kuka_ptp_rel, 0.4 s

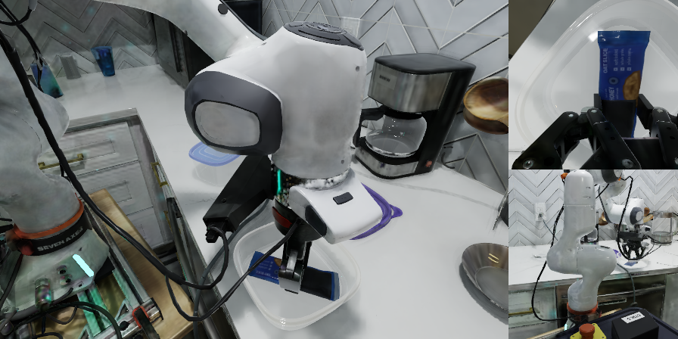R joints -41 3 -19 -132 3 135 -1, 257 -447 16, -1 0 -100, 88 48 -1, 42. Camera 39 -600 398, 55 61 -57, 74 -67 -2

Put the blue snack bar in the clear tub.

GRIP(2.8)
